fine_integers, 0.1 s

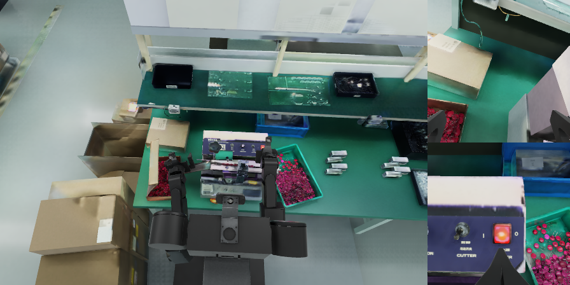R 481 -180 325, 77 2 -63, 2 -100 -1, 0. L 443 240 280, 93 2 -36, 13 -95 29, 99. Camera -180 45 1502, 51 2 -86, 6 -100 1
48134,-18034,32508,-28221,-226,-13406,0,44286,24014,28033,24239,4067,16719,9912

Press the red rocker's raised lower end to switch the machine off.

47904,-18032,32680,-28155,-165,-13562,0,44262,24235,28134,24239,4067,16720,9905
